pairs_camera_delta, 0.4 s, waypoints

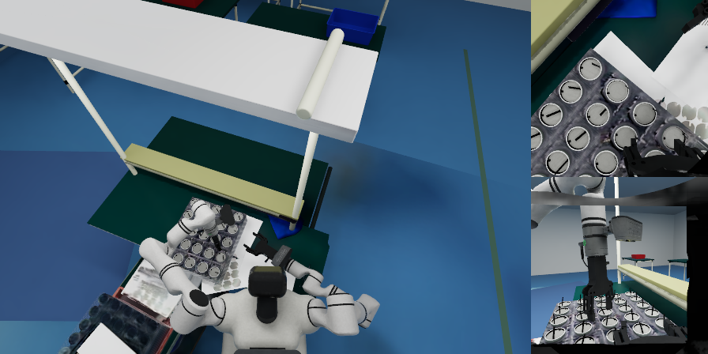R -66 289 1257, -80 -39 45, 58 -68 44, 61. L -222 301 1284, 3 54 84, 35 78 -52, 61. Camera 1387, 1 -55 -84

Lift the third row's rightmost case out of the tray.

R: rotation rx=-0.3 ry=-0.1 rz=+0.2 grip=+1 | L: position x=+6 y=-5 z=-1 rotation rx=-0.3 ry=-3.3 rz=-0.4 grip=+1
